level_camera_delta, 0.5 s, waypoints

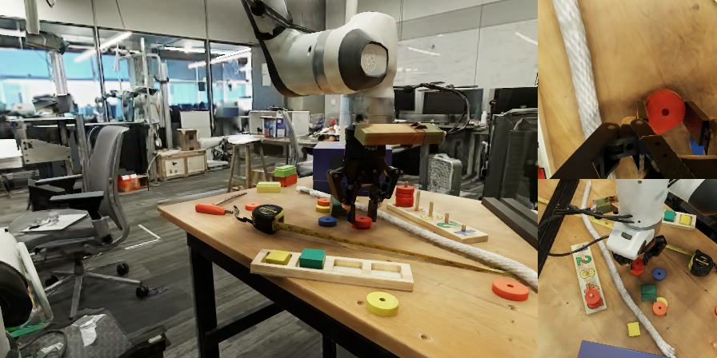R 170 208 615, 0 100 0, -97 0 -23, 35. Camera 233, 0 21 98, 100 2 0

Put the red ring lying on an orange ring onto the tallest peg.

R552421546500498500465
